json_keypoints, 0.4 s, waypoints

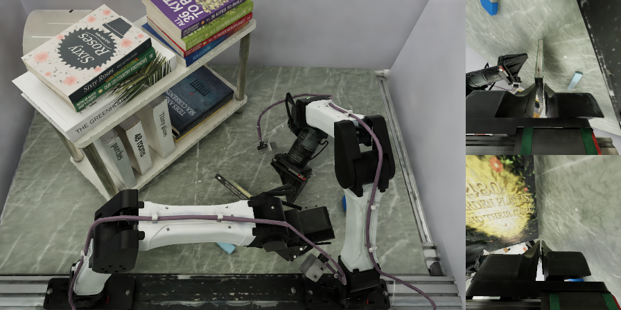R 236 -181 49, -55 42 -72, 54 -48 -69, 0. L 132 -122 141, 34 -28 -90, -67 59 -44, 14. Camera -180 6 957, 52 -4 -86, -1 -100 4
{"right": {"points": [302.0, -231.2, 136.1, 230.9, -175.9, 56.2, 241.8, -185.5, 42.4]}, "left": {"points": [91.1, -88.5, 248.8, 121.1, -111.9, 133.8, 143.8, -132.0, 148.7]}}

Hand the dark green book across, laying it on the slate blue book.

{"right": {"points": [301.6, -232.7, 136.4, 231.2, -177.5, 55.8, 242.2, -187.2, 42.1]}, "left": {"points": [86.4, -84.3, 269.5, 125.3, -115.2, 159.9, 138.3, -126.9, 169.6]}}
